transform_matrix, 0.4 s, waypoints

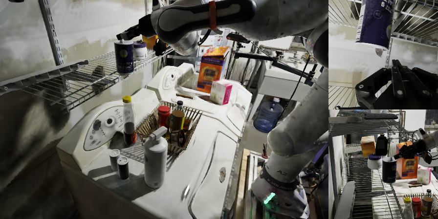R 729 35 482, 93 8 -37, -14 98 -16, 0. Camera 246 650 627, 34 -77 -54, -90 -43 5
matrix: -0.346 -0.144 0.927 0.729 -0.205 0.976 0.075 0.035 -0.916 -0.165 -0.367 0.482; gripper: 0.000

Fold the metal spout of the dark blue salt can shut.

matrix: -0.437 -0.097 0.894 0.737 -0.110 0.992 0.054 0.033 -0.893 -0.075 -0.445 0.487
